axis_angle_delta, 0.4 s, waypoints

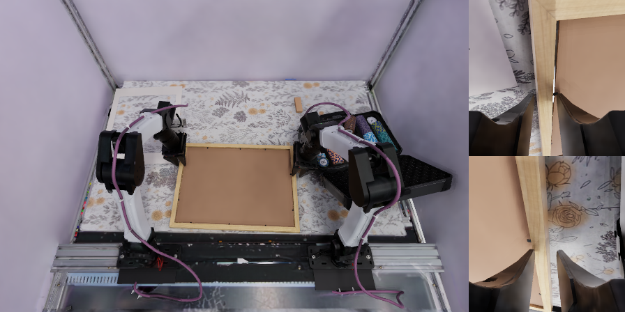R 293 -197 30, 10 19 -98, -8 -98 -20, 26. L 344 236 23, 6 -21 -98, -5 -98 21, 25. Camera -176 8 954, 50 2 -86, 1 -100 -2

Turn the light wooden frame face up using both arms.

right position: 0.9 0.1 1.4; rotation: 0.74 -0.67 0.04 7.3; gripper: 2.6
left position: 0.6 0.3 2.3; rotation: -0.76 -0.65 0.09 6.5; gripper: 2.6
